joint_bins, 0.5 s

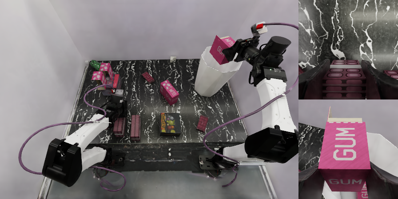R joints -12 86 88 -11 -33 -4, 460 -314 394, 93 35 -13, 35 -94 -1, 54. L joints -18 66 33 -19 -13 -14, 269 253 69, 63 4 -78, 3 -100 -3, 48. Camera -103 45 850, 51 4 -86, 3 -100 -2

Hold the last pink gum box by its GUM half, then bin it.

128 128 127 129 128 128 232 128 127 125 133 128 128 216
